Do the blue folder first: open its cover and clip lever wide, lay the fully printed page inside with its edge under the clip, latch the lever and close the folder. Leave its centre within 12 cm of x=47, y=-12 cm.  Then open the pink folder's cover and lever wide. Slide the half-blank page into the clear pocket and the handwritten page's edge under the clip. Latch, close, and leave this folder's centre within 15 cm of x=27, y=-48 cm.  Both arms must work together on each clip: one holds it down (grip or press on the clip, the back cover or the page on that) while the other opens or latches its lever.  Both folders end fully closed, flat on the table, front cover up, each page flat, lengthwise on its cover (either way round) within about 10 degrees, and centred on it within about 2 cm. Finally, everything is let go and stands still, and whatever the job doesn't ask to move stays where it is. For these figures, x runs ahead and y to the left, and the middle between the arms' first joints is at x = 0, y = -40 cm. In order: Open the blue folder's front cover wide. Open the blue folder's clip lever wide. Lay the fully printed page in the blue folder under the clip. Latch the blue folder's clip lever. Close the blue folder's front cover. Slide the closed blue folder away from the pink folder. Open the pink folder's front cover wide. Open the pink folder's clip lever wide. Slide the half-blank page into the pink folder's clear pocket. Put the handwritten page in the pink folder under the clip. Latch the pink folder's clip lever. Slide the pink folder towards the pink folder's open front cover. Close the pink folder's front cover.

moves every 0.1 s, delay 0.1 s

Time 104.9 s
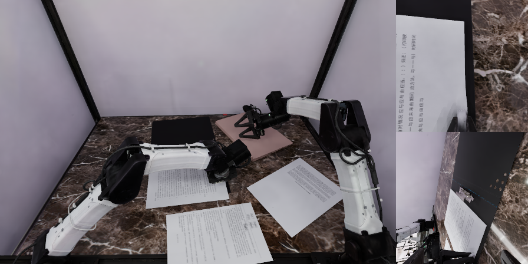C539 R534631416409540499539589524078 L516656380512586550597480511008

L501496503
L500497503
L499497503
L499497503
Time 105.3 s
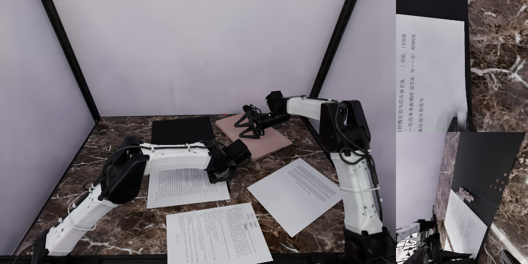C539 R534631416409540499539589524078 L517656380514586550597478511008

L498497502
L498497502
L498497502
L498497502
L499498501
L499497501
L499498500
L499498501
L499498500
L499498500
L499498505
L498498510
L498498513
L499498514
L500499512500500501493
L501504509
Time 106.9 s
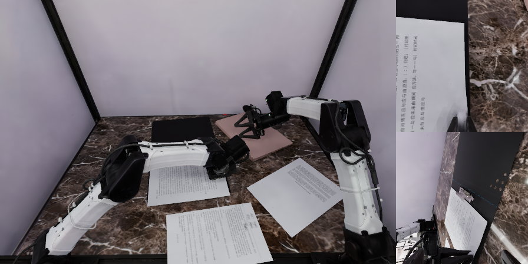C539 R534631416409540499539589524078 L516654384514585551596476513008

L500509507499501503493
L498517504498502505493
L496523500497502506493
L495524499497502506493
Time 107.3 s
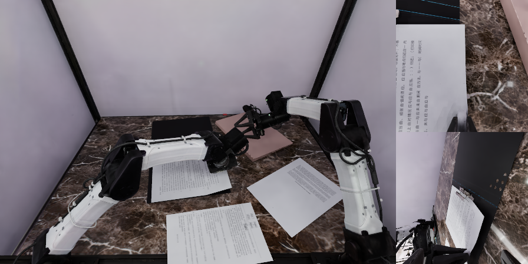C539 R534631416409540499539589524078 L517650388516583553595473513008

L497521498497502506493
L497519497497502505493
L497519497497502505493
L497520497497502505493
